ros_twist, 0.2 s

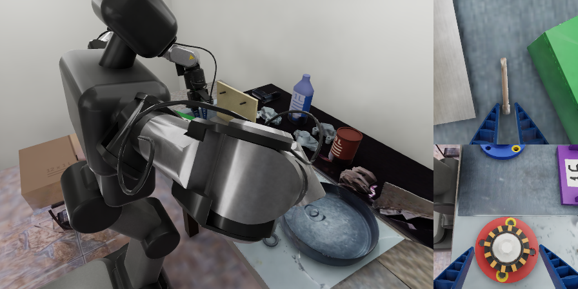R 237 -257 53, 0 57 -82, 100 0 0, 80. L 367 228 14, 0 -33 -94, -100 0 0, 18. Camera -111 -650 659, 42 67 -62, 84 -54 0

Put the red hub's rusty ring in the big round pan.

right_twist: {linear: {x: 0.000, y: 0.033, z: -0.125}, angular: {x: -0.01, y: -0.01, z: 0.01}}
right_gripper: {position: 0.080}
left_twist: {linear: {x: 0.000, y: 0.000, z: 0.000}, angular: {x: 0.00, y: 0.00, z: 0.00}}
left_gripper: {position: 0.018}
